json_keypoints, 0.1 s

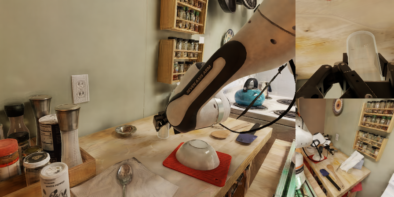R 480 192 45, 60 -23 -77, 36 93 0, 49. Camera 51 752 336, 66 -71 -23, -73 -69 3
{"arm": {"points": [408.3, 219.8, 137.6, 467.8, 159.9, 45.5, 492.5, 224.6, 45.4]}}

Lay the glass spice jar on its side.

{"arm": {"points": [408.4, 218.7, 140.4, 475.5, 177.8, 48.6, 485.5, 204.5, 48.5]}}
